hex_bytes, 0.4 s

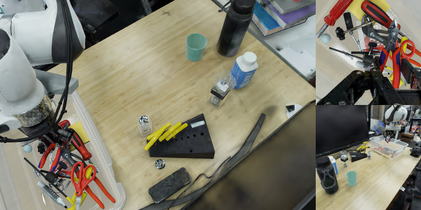R -254 658 218, -2 99 -11, 96 -2 -28, 38. Camera 823, 1 89 45, 100 -1 0

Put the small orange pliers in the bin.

826853AA68578039FBFFD
